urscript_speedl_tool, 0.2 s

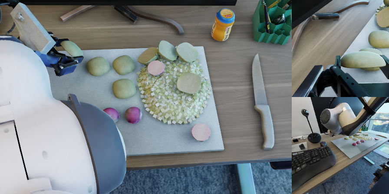R -154 769 633, 62 53 58, 64 9 -76, 66. Camera 861, 5 84 54, 100 -6 0

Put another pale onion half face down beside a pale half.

speedl(in_tool([-0.070, -0.008, 0.031, -0.02, 0.19, -0.15]), a=5)
rq_move(181)
